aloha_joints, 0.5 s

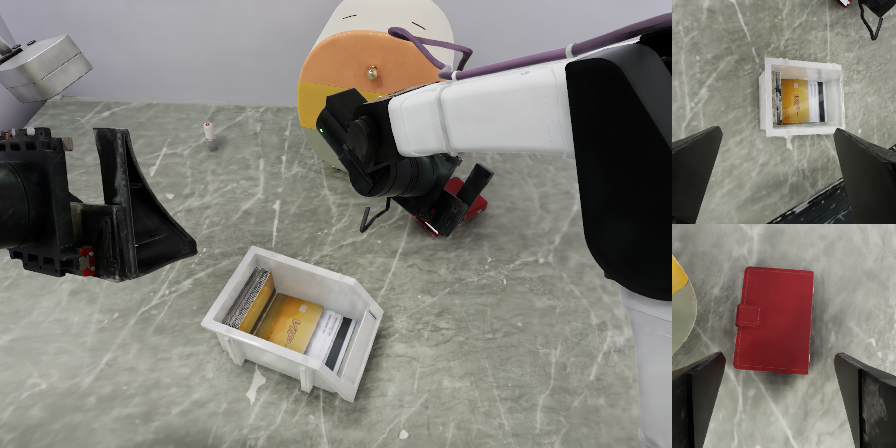R joints 33 125 90 -46 59 78, 431 -177 65, 54 -67 -51, -78 -63 1, 92. L joints -30 48 46 -32 6 -20, 222 143 213, 67 -50 -55, -36 -87 34, 92. Camera -14 -20 501, 66 -1 -75, 1 -100 3
[-0.517, 0.834, 0.800, -0.552, 0.102, -0.352, 1.00, 0.584, 2.176, 1.569, -0.800, 1.033, 1.370, 1.00]

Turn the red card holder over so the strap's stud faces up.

[-0.517, 0.834, 0.800, -0.552, 0.102, -0.352, 1.00, 0.560, 2.234, 1.535, -0.665, 1.019, 1.309, 1.00]
